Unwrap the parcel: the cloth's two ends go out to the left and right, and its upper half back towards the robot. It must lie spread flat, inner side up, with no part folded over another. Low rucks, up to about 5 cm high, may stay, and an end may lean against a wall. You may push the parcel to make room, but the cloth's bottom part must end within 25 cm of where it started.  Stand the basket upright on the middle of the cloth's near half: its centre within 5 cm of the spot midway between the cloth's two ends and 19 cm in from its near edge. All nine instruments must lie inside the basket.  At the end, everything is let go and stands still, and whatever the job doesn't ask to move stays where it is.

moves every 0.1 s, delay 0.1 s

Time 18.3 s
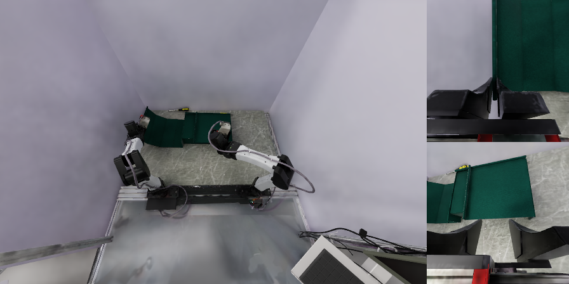C559 R510687372493543590598519498062 L370704390468552579583555497008

R471499504506504496495 L485511512509504512492
R463502503506503495500 L484519512509504513492
R471502502505503495500 L487511512509504511492
R472504501504503495495 L488505512509504510492
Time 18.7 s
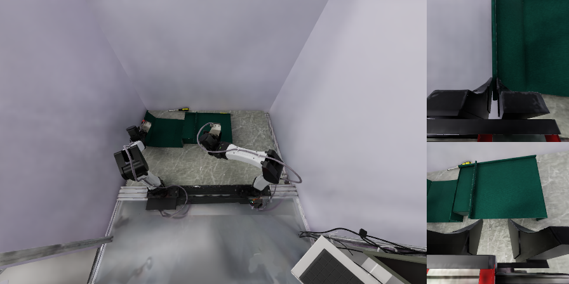C559 R499690372494542591599513500058 L366715390466550579580560496008

R471502502505503495495 L490501511510504508492
R466502502505502494500 L491506511509503506492
R473505500504502493500 L495504511509503504492
R480506499503502493495 L498503510508503502492
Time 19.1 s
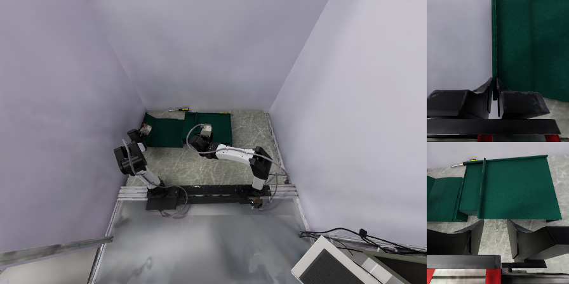C559 R489692373495540591599510502053 L362720390463547580576565497008

R485503500503503493495 L502501510508504501492
R485500500504503494500 L502500509508504500492
R487502499503503494500 L502499509508504500492
R491503498503503494500 L502497509508504500492
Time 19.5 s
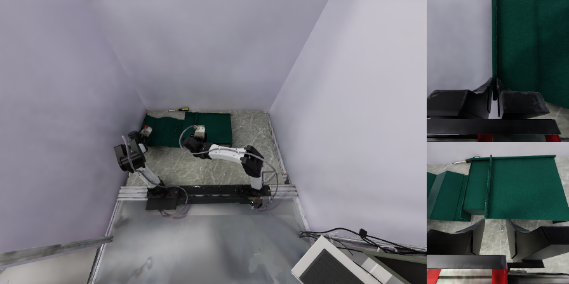C559 R480695373495539592600506503049 L360725391462547580575567497008

R494501498503503494500 L503496510508504500492
R496500499503503495500 L503496510508504500492
R496499498503502495500 L503497509507504500492
R496499499503502495500 L504498508507504500492
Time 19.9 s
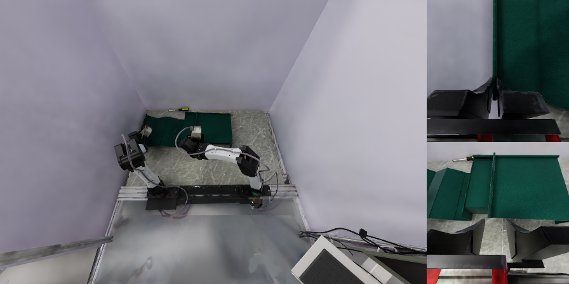C559 R477697373496539592600503503049 L359726391462545581574567498008

R495500498503502495500 L504499507506504499492
R497499498503502495500 L504499507506504499492
R500498498503502495500 L505498507506504499492
R503497498503503496500 L505497507505504499492
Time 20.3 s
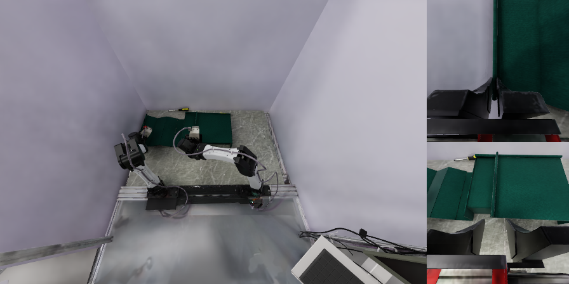C559 R474698373496539592600502504049 L359726392462544581574567498008

R504496499503503496500 L505497506505503499492
R504496499503503496500 L504497505505503499492
R504497499502502496500 L505496506505503499492
R503498499502502497500 L504496505505503499492
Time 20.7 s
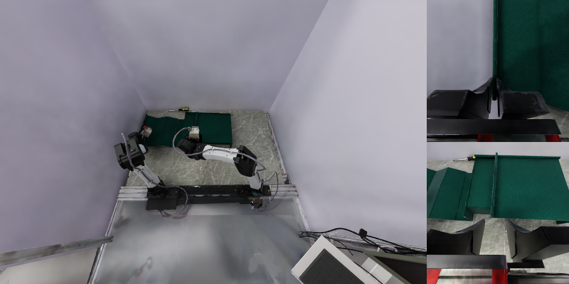C559 R474697373497538592600501503049 L359727392462544581574568498008

R503499499501501497500 L504496505504503499492
R502499500 L504496505504502499492
L503496505503502499492
L502496504
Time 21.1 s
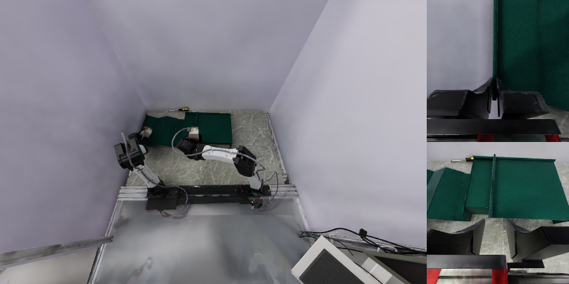C559 R475697372499537593600498501049 L359727392464542583574567498008

L501496503
L500495502
L499495502
L498496501
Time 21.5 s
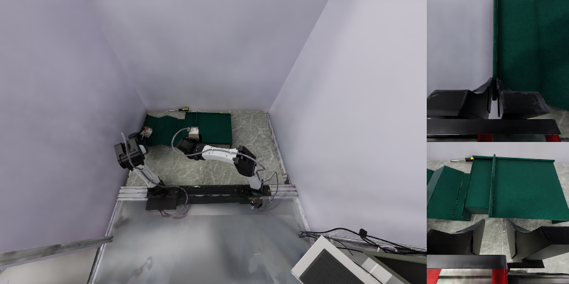C559 R475697372500537593600498501049 L360727393466542584575566498008

L498496501
L498496501
L498496501
L498496501
L498496501
L498496501
L498496500
L498496501
L498496500
L498496500
L498496500
R492509510494502501493 L498496500501499501526
R485518520489504501493 L498497500501499501526
R484523523486504501495 L498497500501499501523
R496535527488504499500 L498500498
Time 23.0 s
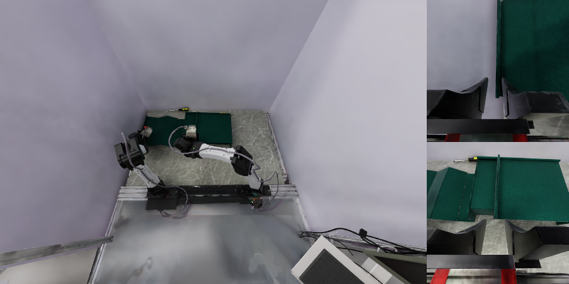C559 R469696375499540592600500501042 L361726394466540585575566499032

R508541527491503497500 L497502497
R508536526494501498500 L498502497
R503529523497500500500 L500497486
R500522521 L501491476
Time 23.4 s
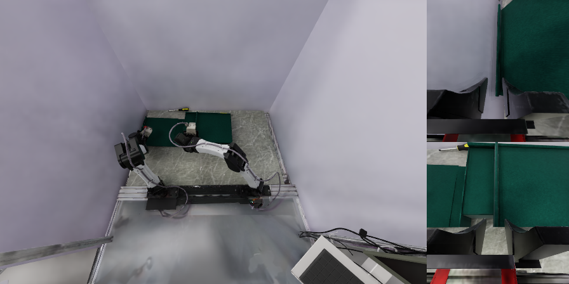C559 R470707384504547588600497497042 L360725394465539585575567499033

R499516516 L507484465498501499500
R499515512 L510482459496502499500
R501514509 L513486462495503498500
R502512507499500500493 L525491474492509495500
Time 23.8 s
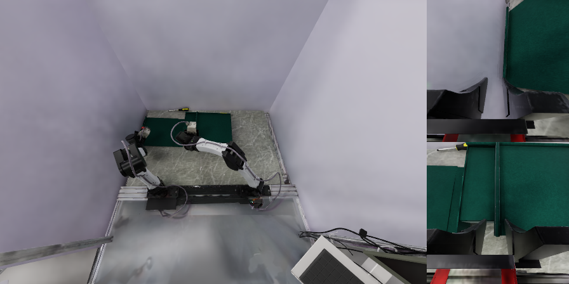C559 R469710388503547588600498498042 L361715386463535586573568504033

R503510505499500500493 L535497484489515492500
R503509504498500500495 L538503490487517490500
R503508504498500500494 L542501494487518490500
R504508503499500500494 L543495499488519490500
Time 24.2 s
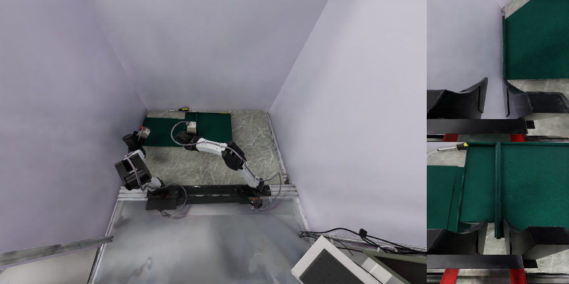C559 R469711389502547588600499498035 L368708381471539587575566496033

R504508503 L544493501489519491500
R503507502499500499469 L546490501489520490500
R503505501499500499470 L546491499488520490500
R501503500499500499482 L545492499488519490500
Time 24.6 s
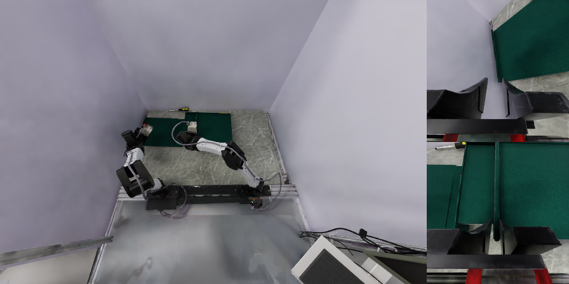C559 R470712390502548588600499498013 L378701383486544589577561482033

R501502500499500500492 L535499497490515492500
R501502500499500500492 L525507495491511494500
R501502500499500500492 L515514493492507495500
R503494500 L511512495494506497500
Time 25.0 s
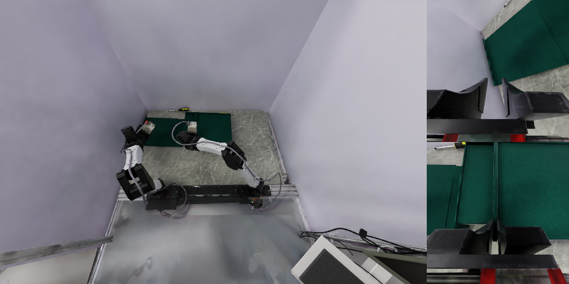C559 R470712390502548588600499498009 L386697383498549587578556471033

R504487500 L509508498496506498500
R505482500 L508506499497505498500
R505482500 L507504500498504498500
R506478500 L505503500499503499500
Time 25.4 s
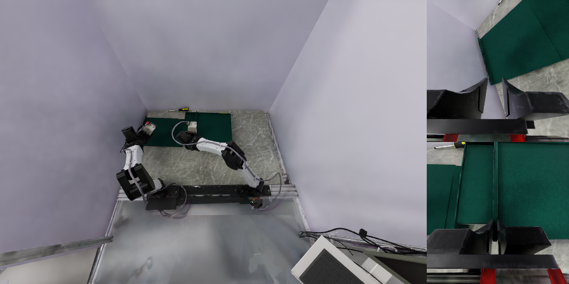C559 R470712390503548588600498498009 L387698382500552585578554467033

R505475500 L503503501
R505472500 L501503501
R505469500 L500503501
R504467500 L499502500
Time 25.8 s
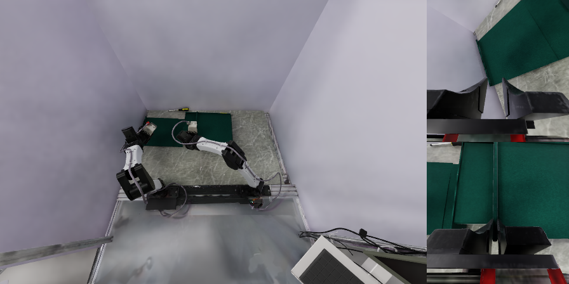C559 R471712390504549587600496498009 L389699382503552585577553465033

R503464500502500503492 L499502500
R502462500502500503492
R501462500502499504492
R501464500503499504492
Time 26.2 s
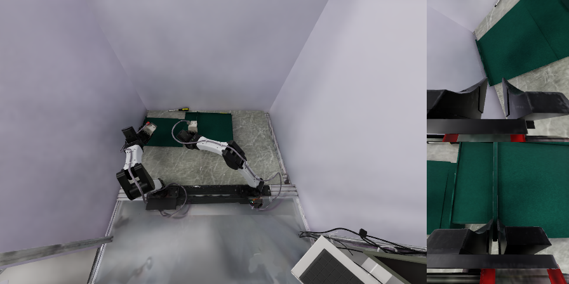C559 R472712390505550586600494498009 L389699382503553585577553464033

R501467500503499504492
R501467500503500504492
R501468500503500504492
R501468500503500504492
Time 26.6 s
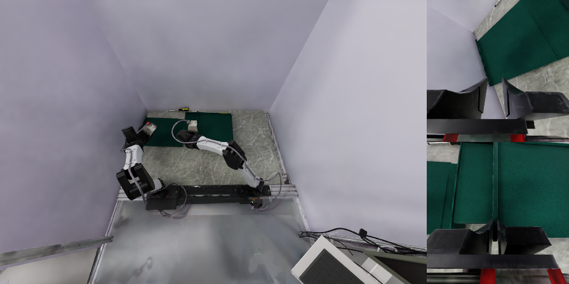C559 R472711390505550586600494498009 L389699382503553585577553464033

R500470500503500504492
R498475500503500504492
R497485500502500503492
R497496501
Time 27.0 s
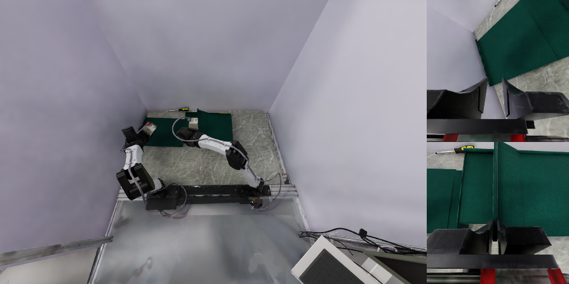C559 R473703390503549587600498498009 L389699382503553585577553464033

R498503501
R498504501
R499504501
R499504502
R499504502
R499503502
R499503501
R499504501
R499503501
R499503502
R500503502
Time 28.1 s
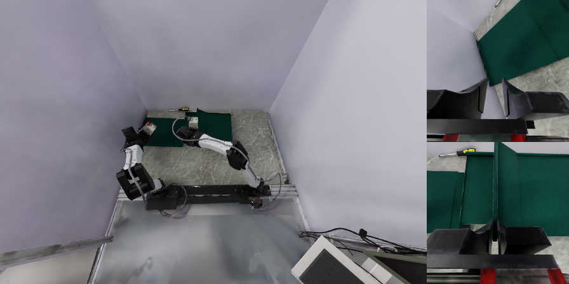C559 R473702390502549587600498498009 L389699382503552585577553464033

R500503501
R500503501
R500502500
R501502501
hold
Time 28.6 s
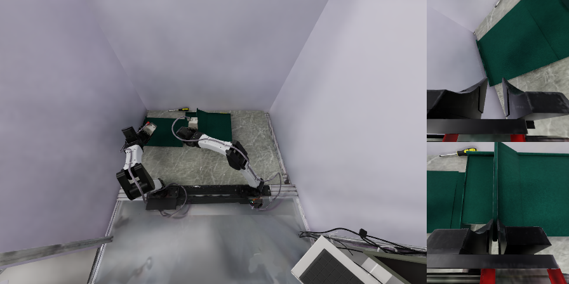C559 R472703390502549587600499498009 L389699382503552585577553464033

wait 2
R505488500
R508476501
R513462501
R517451502
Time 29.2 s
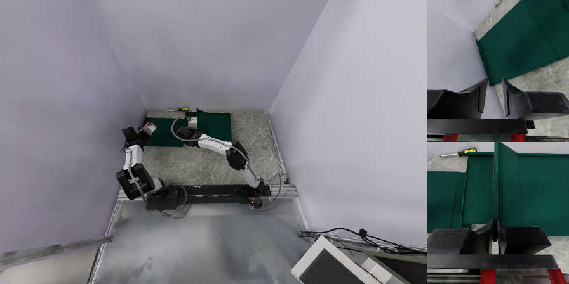C559 R472701390502549587600499498009 L388699382503552585577553465033

R522444502
R522452502
R528448503
R532446503
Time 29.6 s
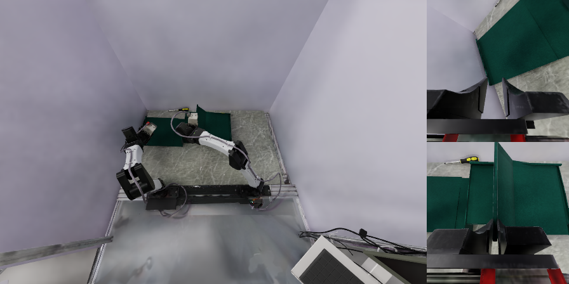C559 R474692390503548587600498498009 L388699382503552585577553465033

R534442503
R529451502
R531451501
R533453499
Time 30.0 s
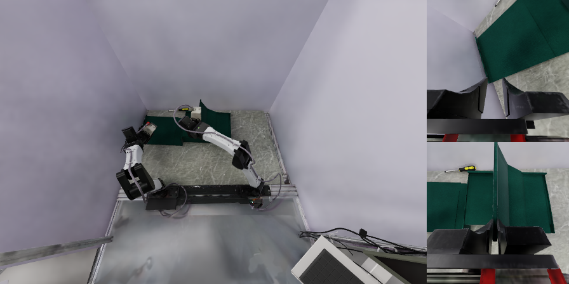C559 R480681392504548588600498496009 L388699382503553585577553465033

R536451499
R530458499
R533458497499497501492
R536461496499497501492
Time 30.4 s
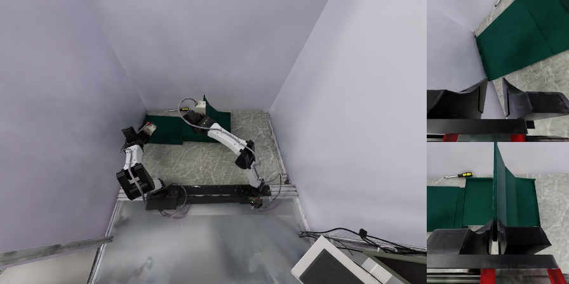C559 R487671393505547588600498495009 L388699382503553585577553465033

R541459495498497501492
R534467495498497501492
R536470495498497500492
R537473495498497500492
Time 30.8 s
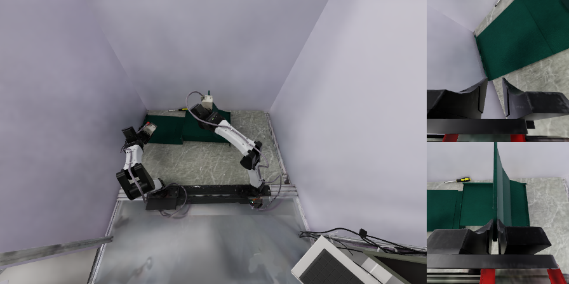C559 R495662394505547588600498496009 L388699382503553585577553465033

R542471494498497500492
R536477494498497500492
R538478493498497501492
R540482494498497500492
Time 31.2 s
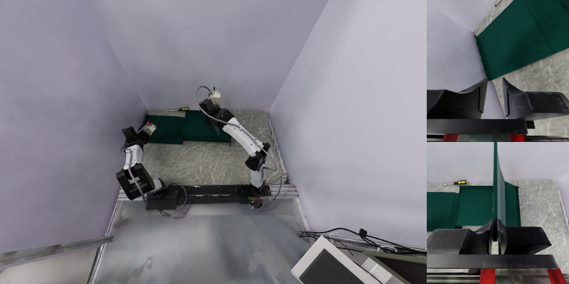C559 R504654394505547588600498496009 L388699382503553585577553465033

R544483494497497500492
R533486494498497501492
R534487493498496501492
R537490493498496500492
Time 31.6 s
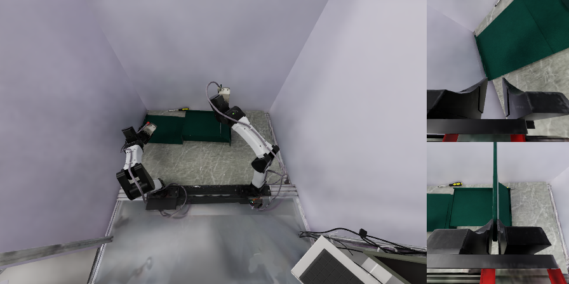C559 R516649394505547588600498495009 L388699382503553585577553465033

R544491495498496500492
R533492495498496500492
R532493494499495500492
R532496495499495499492
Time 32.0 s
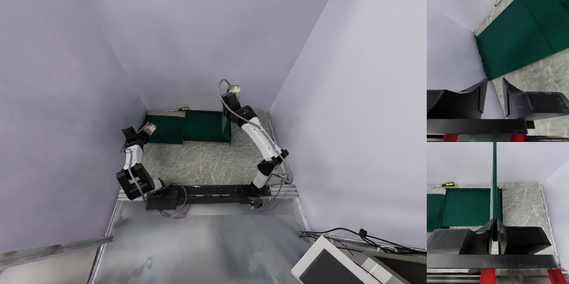C559 R529646394506548588600496495009 L388699382503553585577553465033

R541500496498495497492
R530499495498495498492
R529499495499495497492
R530503495499494496492
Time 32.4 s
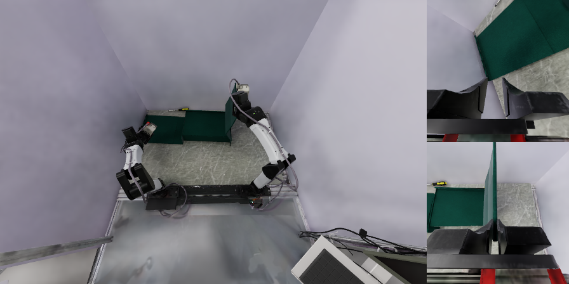C559 R541645394508548587600493495009 L388699382503553585577553465033

R539508497498495494492
R529506496499495496492
R527505496499494496492
R528507497500494496492
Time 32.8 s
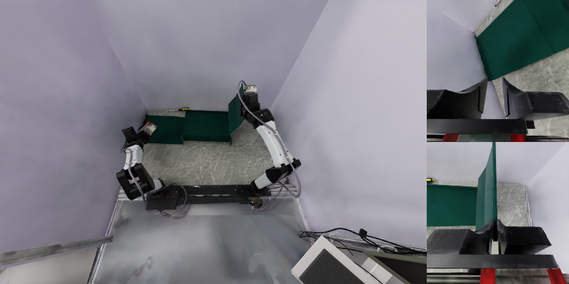C559 R553646394511548587599486495009 L388699382503553585577553465033

R536511498499494494492
R525509498499494496492
R523509498500493496492
R524511499500493496492
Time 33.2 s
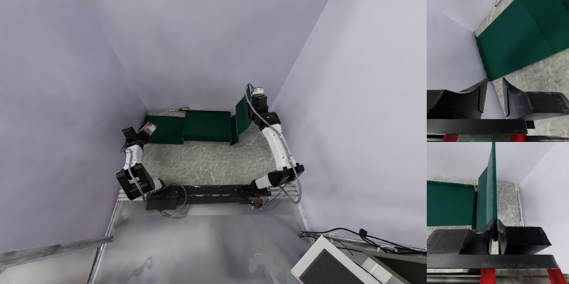C559 R565648394514548587598479495009 L388699382503553585577553465033

R533516499500493495492
R523509499501493496492
R520510500501493496492 L506500505499502500500
R520512500501492496492 L512501511499505501500
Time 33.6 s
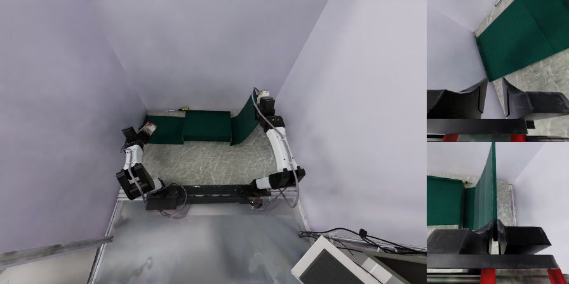C559 R576653394518548586596473495009 L389699382503553585577553464033

R527517501501492495492 L517501516499507502500
R520512500502492496492 L513497514500505502500
R517513501502492496492 L516492520502507504500
R517515502503492495492 L520488527503509505500
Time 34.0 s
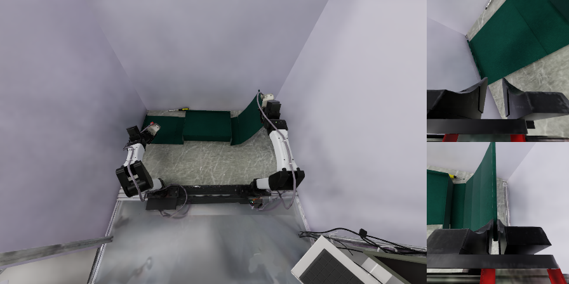C559 R587659394520549585594467496009 L394703384509556582575550458033

R524519502503492494492 L527487535504512506500
R516512502503492496492 L519485529504509505500
R514513503504491496492 L518484529504509506500
R514515503504491495492 L520484530505510506500
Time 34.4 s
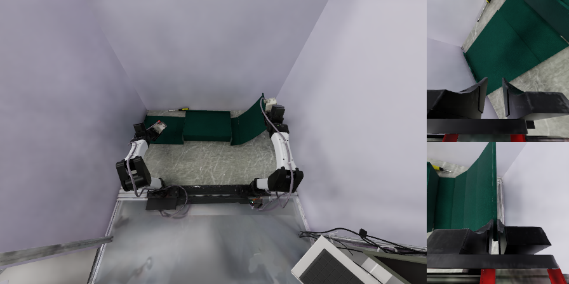C559 R596666394523548584592461497009 L402705391517557580569551449033

R519522504504491494492 L528485536504512506500
R511513504504491496492 L522487528504510505500
R510514504504491495492 L520487528504509505500
R510518505504491494492 L521486529504510506500
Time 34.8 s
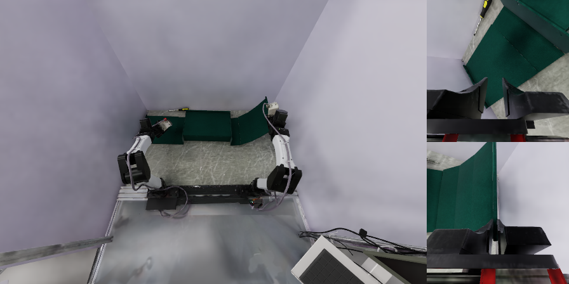C559 R605673394526547584590456497009 L411705398524558578561553442033

R516527506504491493492 L528486536504512506500
R509518506504491495492 L523487529504510505500
R508520507504491495492 L522489526503510504500
R508524508504491494492 L523490526502510505500
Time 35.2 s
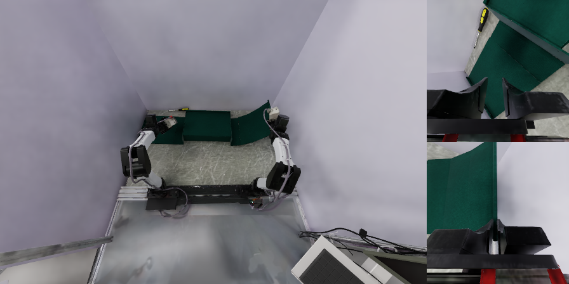C559 R612681394528546584587451498009 L418705406530558576552556436033

R512533508504491493492 L530489533502513505500
R507524508504491495492 L526491525501511504500
R505523508504491494492 L525494522500511504500
R504524508504491493492 L525495522500511504500
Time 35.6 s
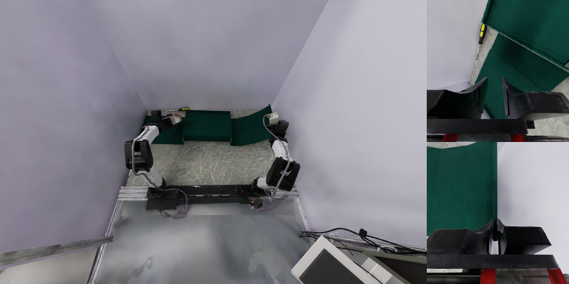C559 R617691394530544584584446498009 L426704414535558573544559432033

R508533508504491492492 L532493529500514504500
R504524508504491495492 L528494522500511503500
R502524508504491494492 L528495520500512503500
R501525507504491493492 L529495520499513502500
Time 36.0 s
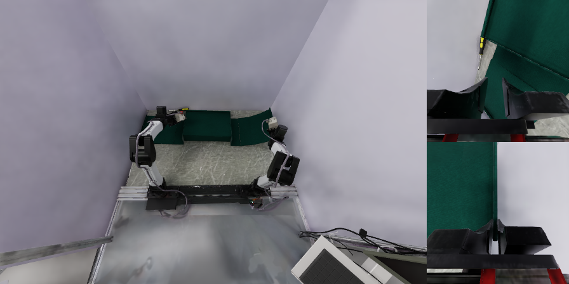C559 R623702394533542584580440498009 L433705422540561569534560428033

R502534507504491492492 L535493527500515503500
R499525507504491494492 L530494520500513502500
R497519507504491495492 L532497517498514502500
R496514506504491497492 L533498517498515502500
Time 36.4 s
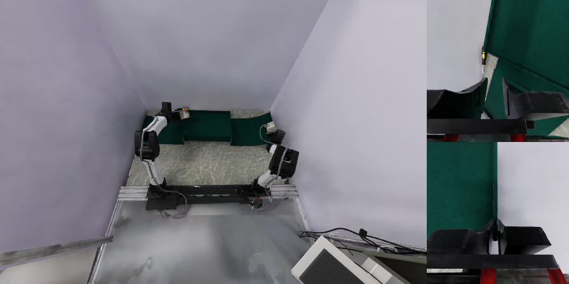C559 R626712394535541584577436499009 L440705430544562566525562425033

R496516506504491498492 L535494524499515502500
R494513506503491499492 L531497516498513501500
R492510506503491499492 L528499509497512501500
R491507506503491500492 L523498507497511501500
